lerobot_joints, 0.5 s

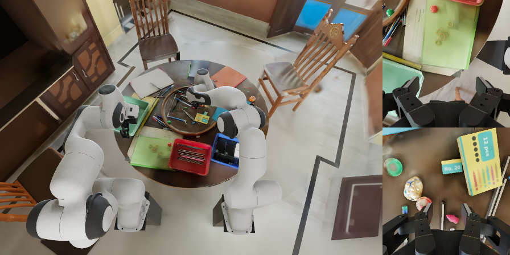R joints 8 46 13 -85 -10 129 104, 676 -75 71, -1 2 -100, -81 58 2, 45. L joints 0 -40 1 -153 -1 112 46, 330 308 309, -1 -3 -100, -100 -2 1, 85. Camera -191 -30 1257, 50 1 -87, 2 -100 1
{"right_j1.pos": 8.4, "right_j2.pos": 45.5, "right_j3.pos": 12.8, "right_j4.pos": -85.2, "right_j5.pos": -10.0, "right_j6.pos": 129.1, "right_j7.pos": 104.3, "right_grip.pos": 53, "left_j1.pos": 0.3, "left_j2.pos": -40.0, "left_j3.pos": 1.0, "left_j4.pos": -152.9, "left_j5.pos": -1.0, "left_j6.pos": 111.9, "left_j7.pos": 45.6, "left_grip.pos": 100}

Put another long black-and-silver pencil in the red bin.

{"right_j1.pos": 8.6, "right_j2.pos": 46.6, "right_j3.pos": 12.9, "right_j4.pos": -83.5, "right_j5.pos": -11.9, "right_j6.pos": 128.9, "right_j7.pos": 107.1, "right_grip.pos": 53, "left_j1.pos": 0.3, "left_j2.pos": -40.0, "left_j3.pos": 1.0, "left_j4.pos": -152.9, "left_j5.pos": -1.0, "left_j6.pos": 111.9, "left_j7.pos": 45.6, "left_grip.pos": 100}
